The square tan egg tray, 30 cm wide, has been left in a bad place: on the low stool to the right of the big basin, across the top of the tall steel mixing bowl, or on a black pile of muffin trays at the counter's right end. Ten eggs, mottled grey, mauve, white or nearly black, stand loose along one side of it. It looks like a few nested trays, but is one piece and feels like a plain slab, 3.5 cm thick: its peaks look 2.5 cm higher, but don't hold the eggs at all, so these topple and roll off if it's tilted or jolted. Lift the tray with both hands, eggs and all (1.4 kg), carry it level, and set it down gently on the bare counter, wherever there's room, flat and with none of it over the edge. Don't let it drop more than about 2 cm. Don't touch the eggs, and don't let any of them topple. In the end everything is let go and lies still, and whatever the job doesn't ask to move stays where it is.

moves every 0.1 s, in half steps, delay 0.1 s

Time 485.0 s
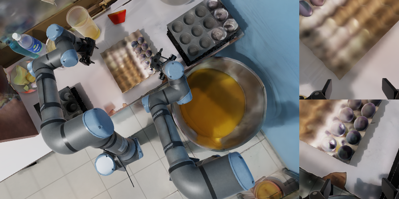C584 R501780317487595529551482584087 L398781335526596493475500403087

hold
hold
hold
hold
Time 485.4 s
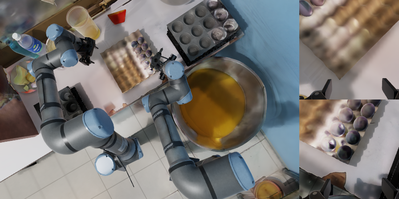C584 R501780317487595529551482584087 L398781335526596493475500403087

hold
hold
hold
hold
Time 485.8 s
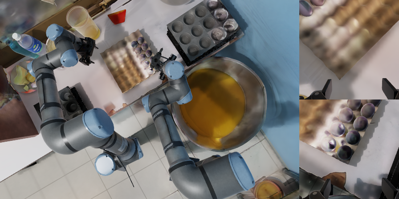C584 R501780317487595529551482584087 L398781335526596493475500403087

hold
hold
hold
hold
